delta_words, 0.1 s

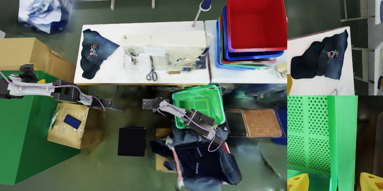R 405 1057 -51, 22 93 30, 14 28 -95, 51. L -679 625 266, -12 58 81, 13 -80 59, 93. Camera 952, -7 98 19, 100 7 0

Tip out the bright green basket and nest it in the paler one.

R left 2 up 68 near 13 tipright 1 open 1 L right 0
